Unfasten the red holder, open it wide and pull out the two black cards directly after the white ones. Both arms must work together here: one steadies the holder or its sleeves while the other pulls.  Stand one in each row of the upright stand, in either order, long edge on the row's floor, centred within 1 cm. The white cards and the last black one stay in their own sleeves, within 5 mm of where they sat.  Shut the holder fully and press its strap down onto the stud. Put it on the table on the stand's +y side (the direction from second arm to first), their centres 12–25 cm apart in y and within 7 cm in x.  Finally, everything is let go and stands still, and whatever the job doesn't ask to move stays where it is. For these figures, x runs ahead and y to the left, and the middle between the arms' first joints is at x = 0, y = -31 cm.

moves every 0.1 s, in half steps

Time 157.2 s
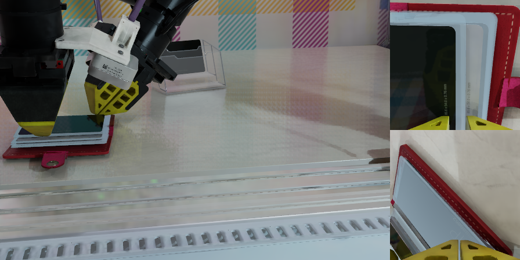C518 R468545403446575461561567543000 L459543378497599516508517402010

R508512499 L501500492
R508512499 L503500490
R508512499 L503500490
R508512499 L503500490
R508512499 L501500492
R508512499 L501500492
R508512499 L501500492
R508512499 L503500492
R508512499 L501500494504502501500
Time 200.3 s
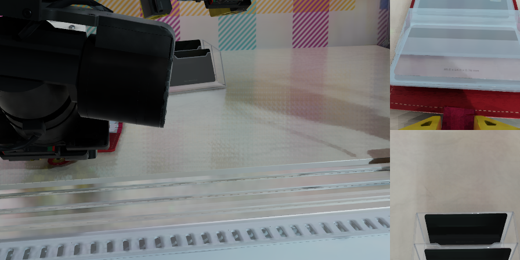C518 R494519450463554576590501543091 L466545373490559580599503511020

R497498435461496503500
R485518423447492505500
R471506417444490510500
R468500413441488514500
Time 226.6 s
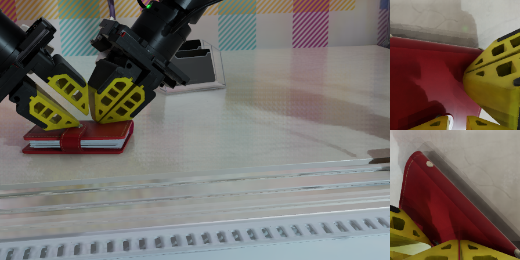C518 R471542388442575468566566535000 L470540382566572521569431521010

R532464500 L491480491493500505500
R557452500500500498520 L493480493495500505500
R583442496500500498520 L496480497
R593436497500500498512 L499482504
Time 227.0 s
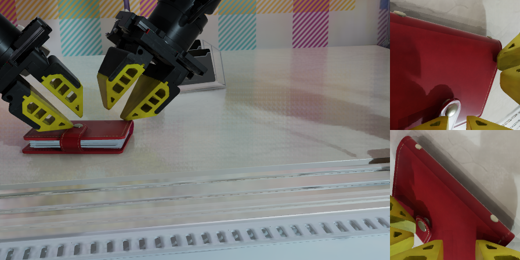C518 R479540388445577468569563534019 L468540380565574518571433523010

R593436501502504500520 L501478506507502511533
R582428507507504507520 L501476508513502520533
R575430511509506509511 L493484505516500529518
R574434520511510508500 L486494500513498536500
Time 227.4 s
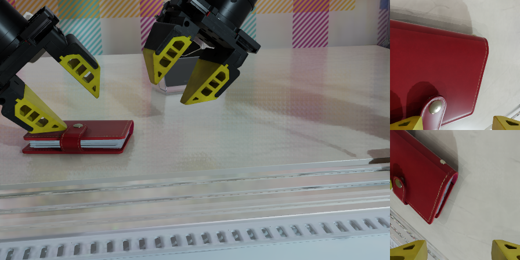C518 R493535390446579472573561532039 L470537380561576520575435516043

R575438525513514506500 L485492504515498538500
R575444527516516504500 L485488506515496538500
R577444527518518504500 L485484508517496537500
R579446529518518504500 L484482512519494535500
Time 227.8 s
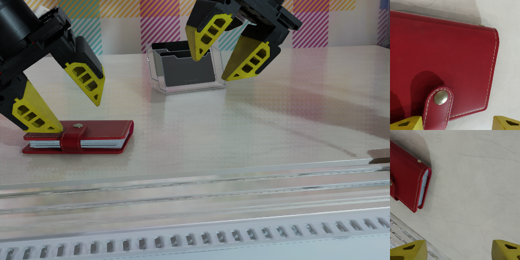C518 R504529396444581483576558528039 L470538378550584522585448509043

R577448527516518502500 L484480514522494533500
R577450527516518502500 L486480516522492533500
R579452525518518503500 L486478516524492534500
R578454523518516503500 L486478516522492533500
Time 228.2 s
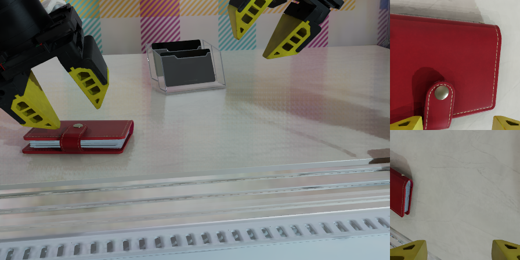C518 R517525402444583495581555521039 L470538377538588528592460501043

R570458518516514502500 L484484516520490531500
R557462512514510502500 L481488518518488529500
R546466506512508504500 L483486518517490525500
R536466505514506504500 L485484518515490520500
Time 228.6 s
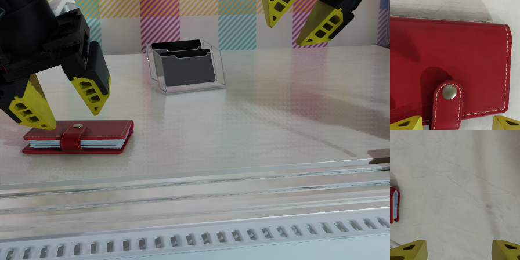C518 R526522406446584503583553517039 L469539377528590533596471498043

R530466504513504506500 L490480517514490516500
R524468503513502506500 L492480515514490514500
R520468503511502506500 L492480515512490514500
R514468502511502506500 L492480515510492512500
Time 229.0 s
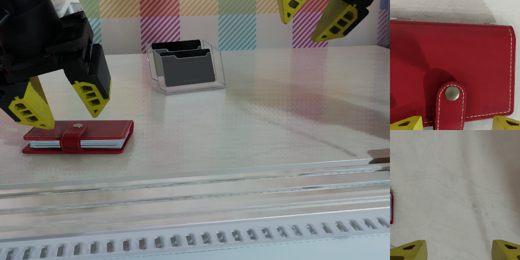C518 R530521407448585505585551515039 L469539377523590536597476497043

R508468499513500508500 L492482515517494523500
R502466500513500508500 L492486511524496534500
R500468500513498510500 L493488509528498542500
R498470500511498510500 L486486514532494545500
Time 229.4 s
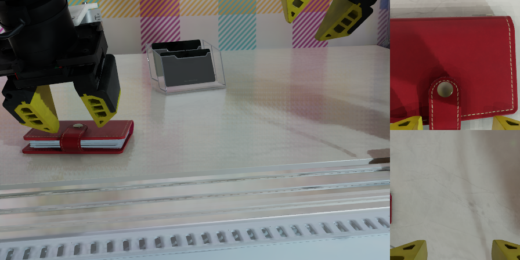C518 R531521407448585506585551515039 L470540376515591539599487492043

R498470500511498510500 L481478520528490532500
R496470499511500510500 L481474524524488519500
R496472499509500509500 L481472524519488511500
R496480499505500507500 L487474518515490508500
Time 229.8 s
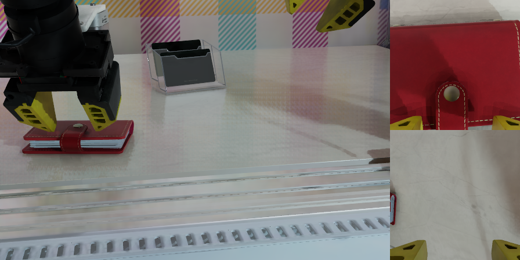C518 R531518407446584510584552517039 L469541376505589546600499492043

R496490497 L488474514513492508500
R496496497 L490476513511492506500
R496496499 L490480511509494505500
R496496499 L491486509507496505500
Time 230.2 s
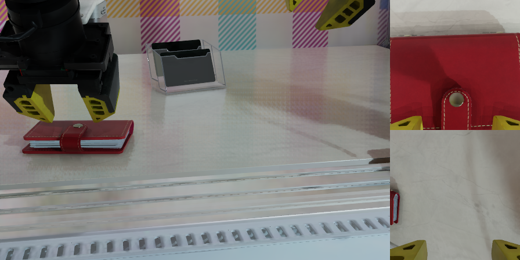C518 R531518407445583509583553517039 L469539378502587549600501494043

R498496502 L493492505
L498494502
hold
L504498501
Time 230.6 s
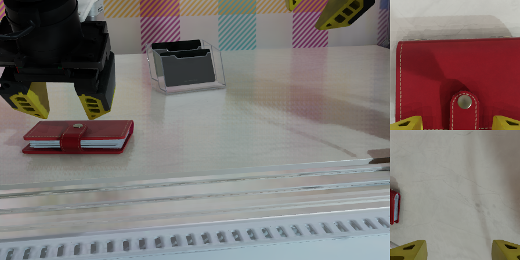C518 R531518407445583509583553517039 L467538378500586551600503495043

L504498501
L504498501
L504498501
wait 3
L504506501498500498500
L506512503496498497500
L508518503496496499500
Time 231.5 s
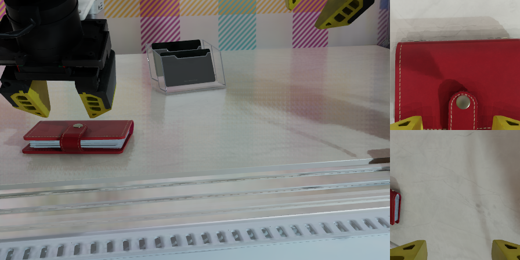C518 R531517407445583510583553517039 L468538378500586551600503495043

L508524503494496499500
L510524501494496499500
L510520501497496495495
L510520501497496495495
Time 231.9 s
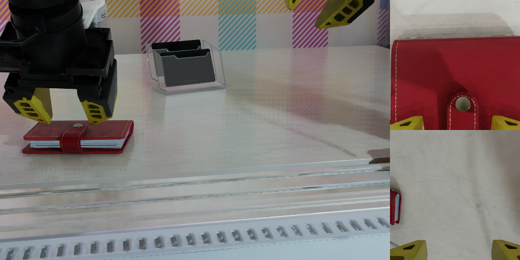C518 R531517407445583510583553517039 L468540378498586551600504496040

L508522501497496495500
L504526501
L502522498
L500522498
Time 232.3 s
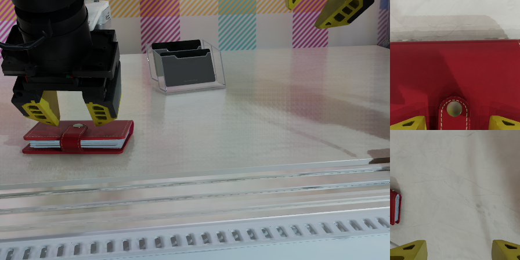C518 R531517407445583510583553517039 L469540379500586551600503496038

L496520497496498499492
L495522495494498501492
L495522495494498501485
L495522495494498501485
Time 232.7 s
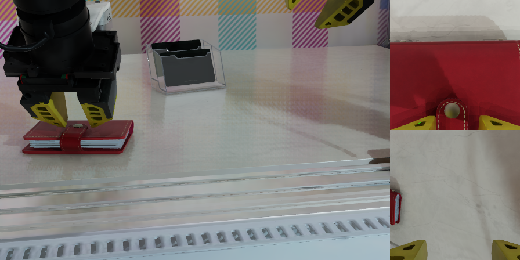C518 R531517407445583510583553517039 L470541379500586551600503497022

L493518495496498501485
L493514495496500499488
L497512495496500499490
L493514493496500501493
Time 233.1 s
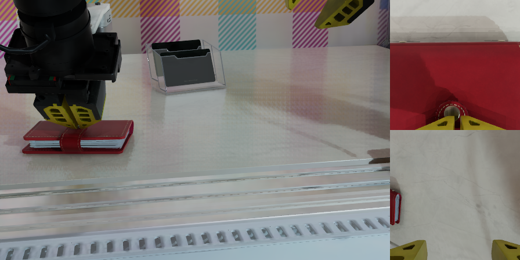C518 R531517407445583510583553517039 L469541380499586551600502497002

L493514493
L495514491
L495514491
L495514491
L495514491
L495514493
L495514491
L495514491
L495514491
L495514491
L495514491
L495514491
L495514491
L495514491
L495514491
L495514491
L495514491
L495500493496500501540
L495488493496500501540
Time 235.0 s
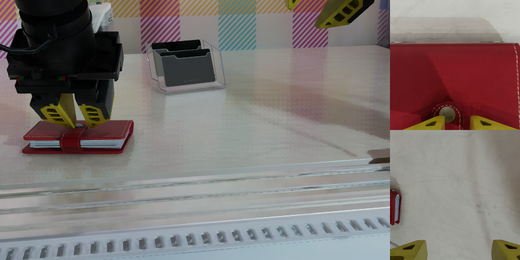C518 R531517407445583510583553517039 L471541380501586551600500497027

L491490479500500502524
L485490464505498507500
L482492453509498507500
L482490453513498506500
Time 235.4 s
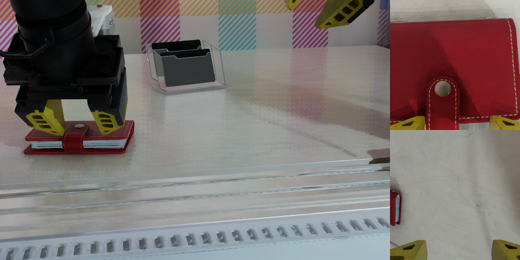C518 R531517407445583510583553517039 L471542374502586551600500495039

L478488473514494504500
L477494493514492504500
L477500505514492504500
L481500505513496506500
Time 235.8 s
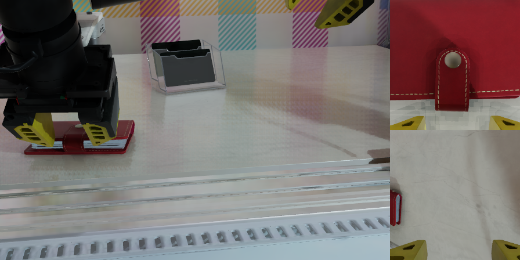C518 R531517407445583510583553517039 L469543371501585552600500498039

L491500507514498504500
L497502510514500504500
L497502510512500504500
L496502512512500504500
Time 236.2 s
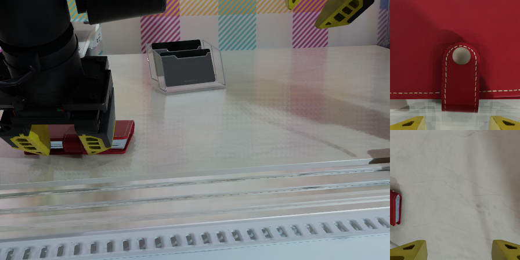C518 R531517407445583510583553517039 L469545370500585553600501499039

L498502512510500501500
L498500516510500501495
L497496518510500503495
L500492516510502503485
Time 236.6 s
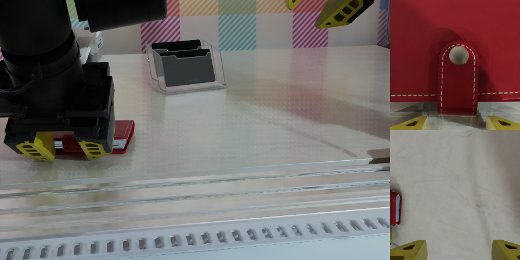C518 R531517407445583510583553517039 L469547371500584554600500499032

L498490516510502503485
L496492512509502505485
L494492511509504505486
L495492509509504507487
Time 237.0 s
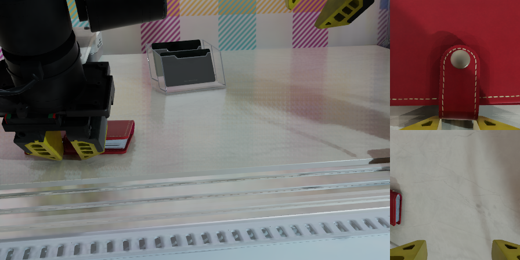C518 R531517407445583510583553517039 L469547371500584554600500499019

L495492509509504507488
L495492509507502505492
L495492509507502505492
L497494506506502503492
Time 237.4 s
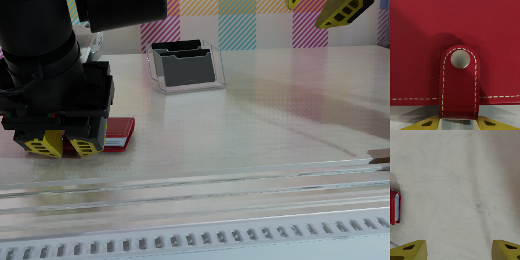C518 R531517407445583510583553517039 L469546372500583556600502498019

L499494504
L500496502
hold
hold
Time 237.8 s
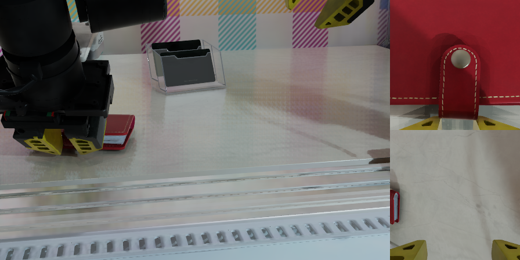C518 R531517407445583510583553517039 L469546373499582557600503498019

hold
hold
L502498498498500498514
L500500498498500498510
L502500498498500500506
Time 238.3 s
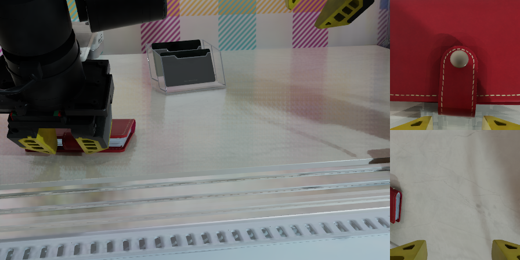C518 R531517407445583510583553517039 L469546373499582557600502498029

L502500498
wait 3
L502500500
L501500504494500499500
L501500506492500499500
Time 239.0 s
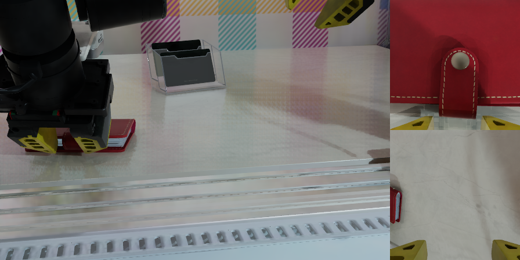C518 R531517407445583510583553517039 L468546373499582557600503498029

L503500506490500499500
L508500501492502497500
L512498500495502495500
L512498498495500495492
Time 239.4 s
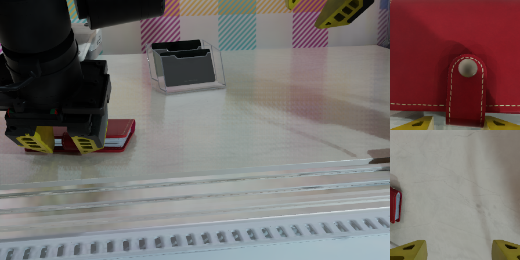C518 R531517407445583510583553517039 L467546374498583556600504498027

L512496498497500495492
L512496500497500495485
L510498499497500495487
L510498499497500495487
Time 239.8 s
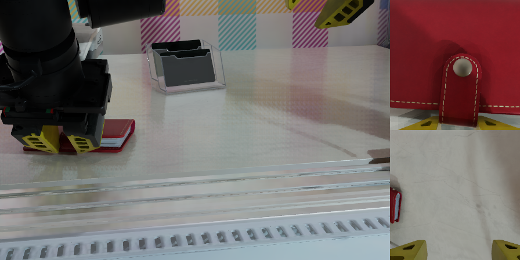C518 R531517407445583510583553517039 L468546374498583555600504498020

L510498499497500495492
L508498499497500495492
L508498497499500496492
L506498497
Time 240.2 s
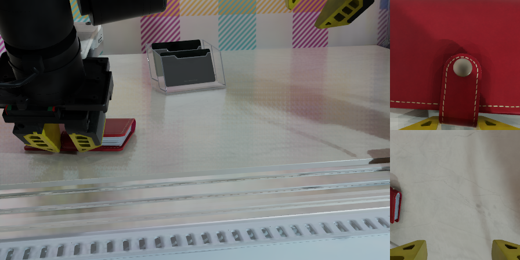C518 R531517407445583510583553517039 L468546374498584554600503498020

L506500497
L506500499
L504500499
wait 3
L500494500
L500488500
L500476500
L498466502
L487472504503500506490
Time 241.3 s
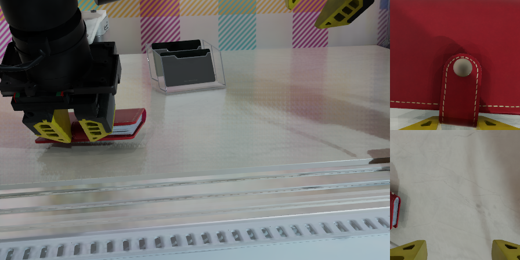C518 R531517407445583510583553517039 L471542374504585553600497498020

L481484505505498511490
L475496505504498513490
L477498505504498513490
L479498505505498511490
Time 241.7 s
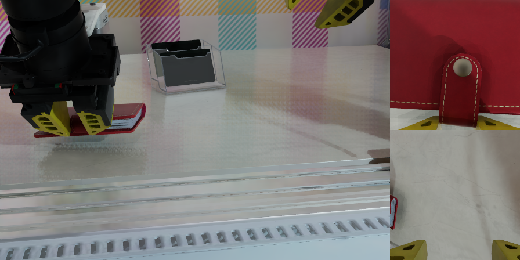C518 R531517407445583510583553517039 L471541373503585552600498498020

L483498506505498511490
L485496506505498509490
L489496507505498507490
L491498509505498505490
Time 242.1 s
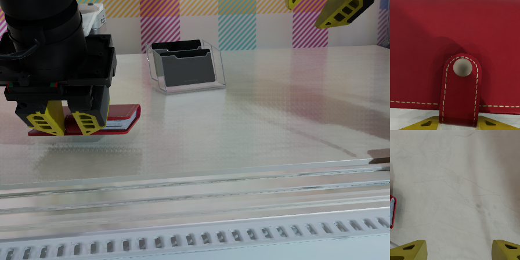C518 R531517407445583510583553517039 L469541373501585552600501498020

L493498507506500503490
L497500506
hold
hold
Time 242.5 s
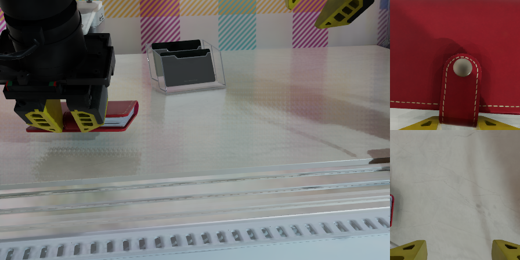C518 R531517407445583510583553517039 L469540374500584554600502498020

hold
hold
hold
L494500515
L490498531
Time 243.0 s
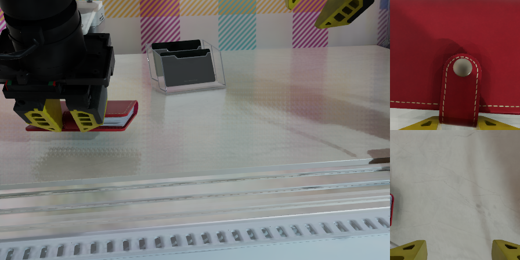C518 R531517407445583510583553517039 L468540375498584554600503498020

L484496544
L487494547
L490496557499508496490
L491500567497510495490
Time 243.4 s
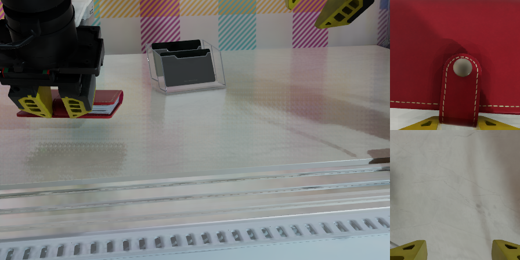C518 R531517407445583510583553517039 L463539385494583555600506502020

L499502550497512494490
L503502553497516494490
L504504559495516491490
L507504553495514491490
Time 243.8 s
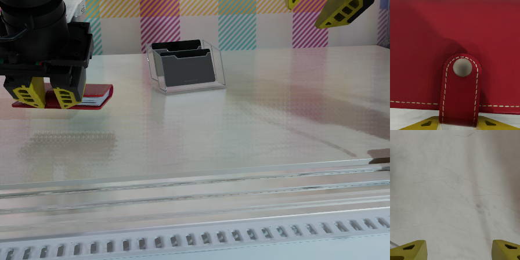C518 R531517407445583510583553517039 L458540394493584554600507502020

L507502564497514490490
L516494575500516488490
L523490570502514484490
L523484582504514484490
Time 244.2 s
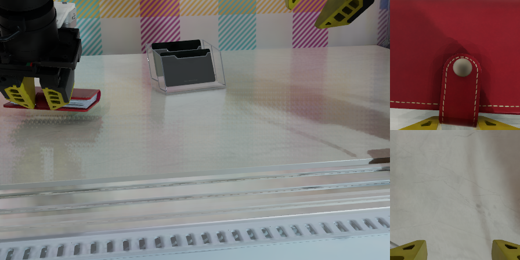C518 R531517407445583510583553517039 L454542402492586551600509500020

L522482588506516483490
L523482578506514483490
L518482585506512485490
L520482590506514485490
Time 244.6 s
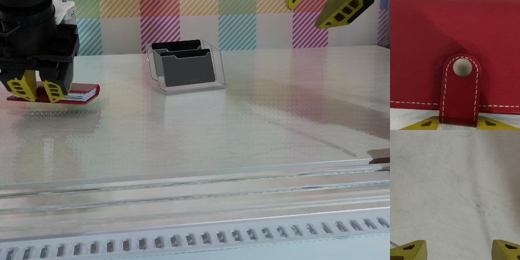C518 R531517407445583510583553517039 L452542412493587550600509499020

L523482582506514483490
L517484583508512483490
L519486577508514485490
L523488568508512485490
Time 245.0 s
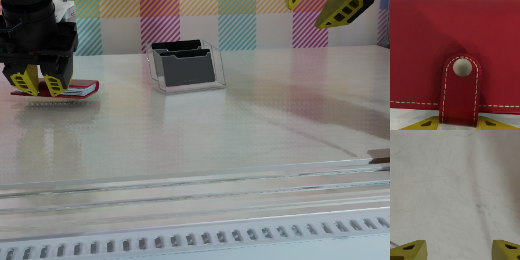C518 R531517407445583510583553517039 L449542421494587549600508497020

L523486566510510485490
L524486562510510483490
L521486564510510483490
L522486556510508483490
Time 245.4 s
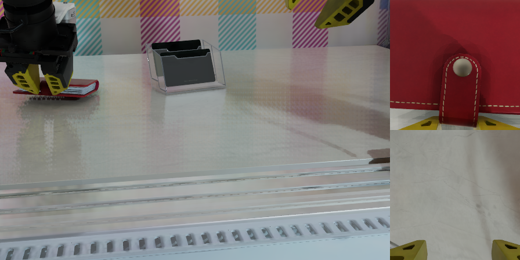C518 R531517407445583510583553517039 L448543427495587549600508496020

L526490542510508483490
L529496534510508485490
L530500530510508485490
L528504530510508485490
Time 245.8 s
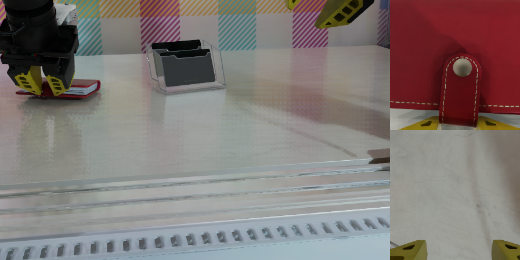C518 R531517407445583510583553517039 L448544428496587550600508495020

L527502526508506485490
L525504522506506485490
L524506517504506486490
L522510515504506486490
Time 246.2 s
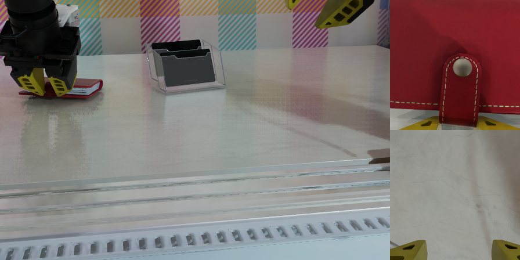C518 R531517407445583510583553517039 L449544430496586551600507495020

L522512513504506486490
L521512511504506486490
L521512509502506486490
L519510507502506488490
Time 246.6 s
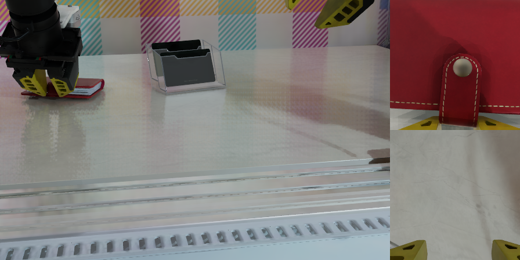C518 R531517407445583510583553517039 L449545431497585552600507495020

L520510505502506488490
L518510504500506488490
L518510504500506488490
L516508502499506490490
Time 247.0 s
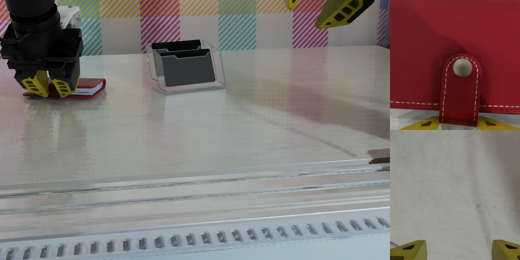C518 R531517407445583510583553517039 L450545432499585553600505495020

L514506500499504492490
L510504497499504494490
L506504497
L505502497
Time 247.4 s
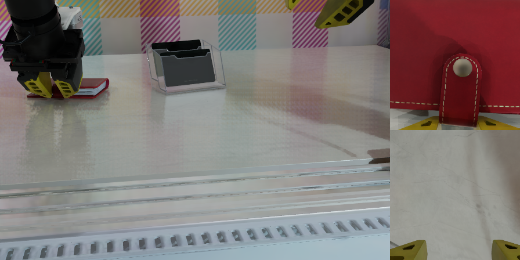C518 R531517407445583510583553517039 L451546432501585553600503494020

L505502497
L505502497
L505502497
L505502497
L505502497
L505502497
L505502497
L505502497
L505502497
L505502497498502500527
L503502496498502500527
